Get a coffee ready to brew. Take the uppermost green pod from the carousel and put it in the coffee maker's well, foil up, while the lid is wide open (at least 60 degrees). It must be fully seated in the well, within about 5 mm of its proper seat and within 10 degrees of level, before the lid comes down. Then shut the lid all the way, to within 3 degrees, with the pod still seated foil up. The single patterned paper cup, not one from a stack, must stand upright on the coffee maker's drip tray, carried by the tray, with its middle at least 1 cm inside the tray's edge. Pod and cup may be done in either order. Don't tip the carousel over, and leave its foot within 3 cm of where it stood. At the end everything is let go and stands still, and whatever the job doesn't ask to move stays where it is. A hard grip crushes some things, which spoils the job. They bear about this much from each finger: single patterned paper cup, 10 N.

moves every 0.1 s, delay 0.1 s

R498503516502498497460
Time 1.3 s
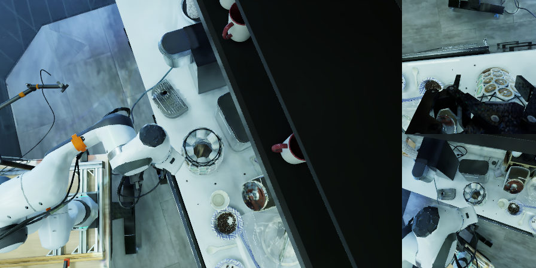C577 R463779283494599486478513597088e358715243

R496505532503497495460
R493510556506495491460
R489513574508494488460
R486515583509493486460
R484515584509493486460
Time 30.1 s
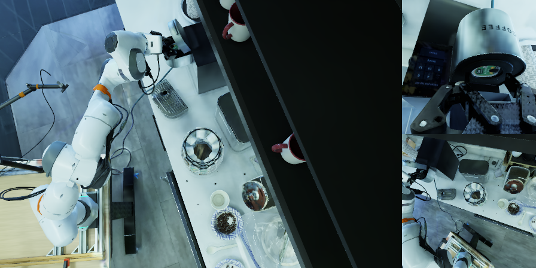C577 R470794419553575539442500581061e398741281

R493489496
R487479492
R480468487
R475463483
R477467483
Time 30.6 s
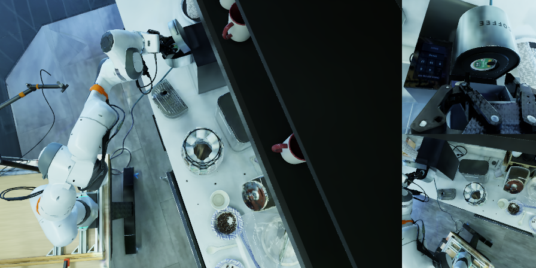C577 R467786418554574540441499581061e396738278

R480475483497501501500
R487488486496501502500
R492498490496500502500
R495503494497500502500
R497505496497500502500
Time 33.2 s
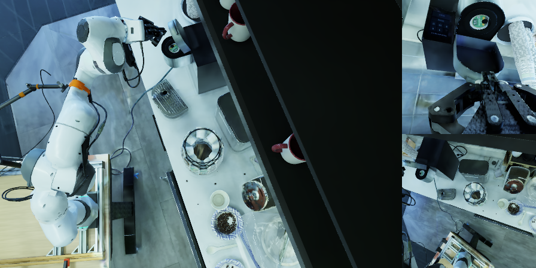C577 R464755415559568543442500581005e390732275

R545483523
R551504528
R546524528
R540533526
R532536522
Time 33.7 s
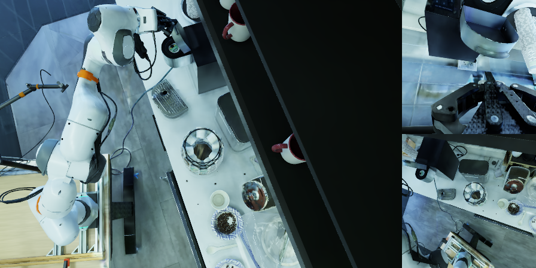C577 R478751420559569543441500581000e395742285

R527533518
R505524510502501497500
R485516502502500496500
R469515495502501496500
R459519485501502496500
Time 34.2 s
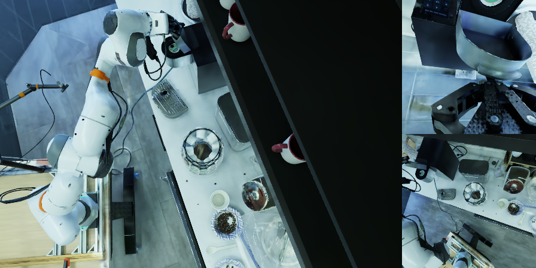C577 R479761424557569544440498580000e397746287

R457529479500502497500
R459538476500502497500
R466548476500502497500
R472554477500502497500
R480552480
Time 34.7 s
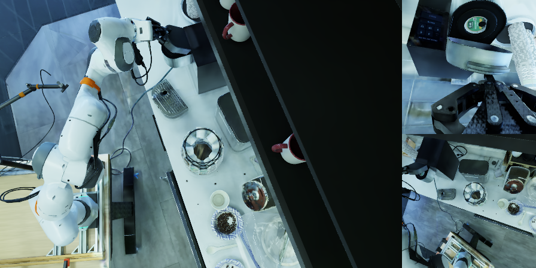C577 R465771421558569544441499581000e393736280

R487547483
R492538486
R495530489
R497520491
R498511493
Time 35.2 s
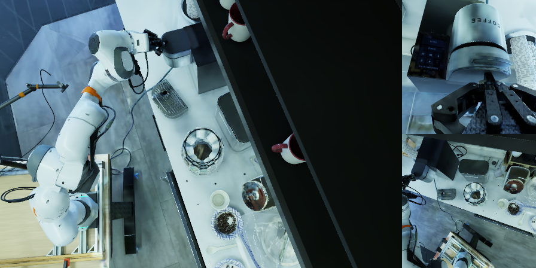C577 R462784418559569542442501581000e392734277

R498506494
R498504495
R498504495
R498504496
R499504496
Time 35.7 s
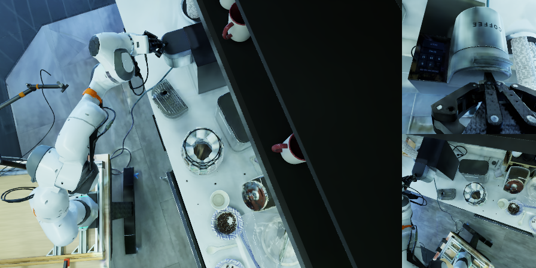C577 R462785418560568542442500581000e391733276

R499504496
R499504497
R499504498
R499504500
R499504501
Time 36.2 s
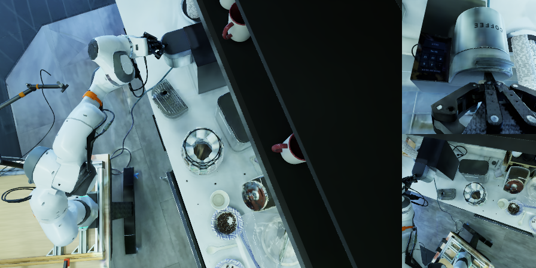C577 R462785416561567544442500581000e390732275

R500504501
R500504501
R500504501
R500504501
R500504501
R500504501
R500504501
R491494493498499500540
R482484485497499499540
R482492459491497494540
R484501436485495490540
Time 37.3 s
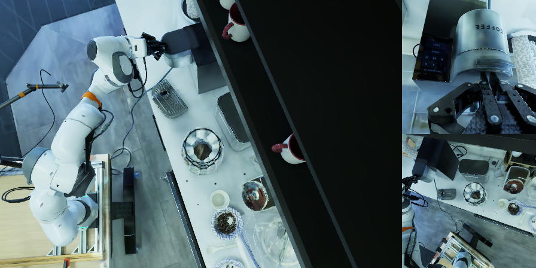C577 R460785414561567543441502581021e387729272

R490509416480494486540
R493515405477493485540
R495512403477492484540
R495507403478492483539
R495503405478491483530
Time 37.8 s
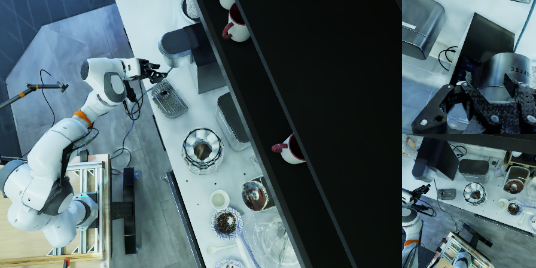C577 R459795383568567528439532572067e374720259

R494501407477490483521
R494500409476489484512
R494500411476489485500
R495500413475489486500
R497500415474488486500
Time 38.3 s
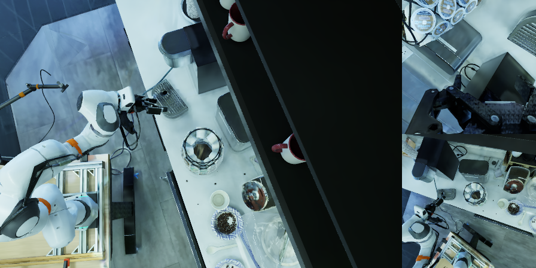C577 R460804347577563515440561552088e356716247

R499500417473488486500
R500500419472487487500
R503501421470487488500
R505502423468486489500
R509503425466485490500
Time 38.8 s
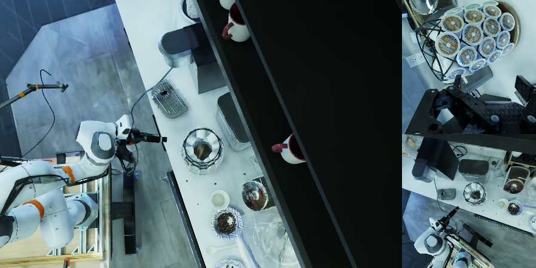C577 R461813312583556502445581519088e341716240

R513505426465485490500
R518507429463484492500
R522509431461484493500
R527510438459484495500
R533511443458484496500
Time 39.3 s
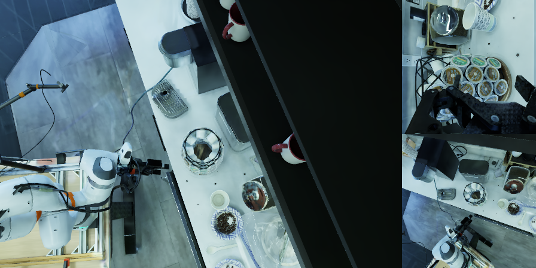C577 R464824280587549492451582471088e338717239

R541513452458484497500
R547517459458483498500
R554522469458483500500
R560525477458483502500
R568527489458483504500
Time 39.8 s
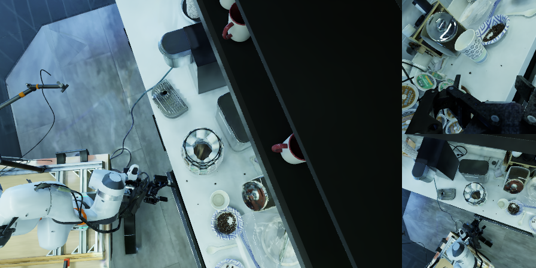C577 R471833260589544485459558429088e349716242

R574530496459482505500
R575530505462483506500
R574530510466483506500
R566523513473486504500
R558516513479489502500
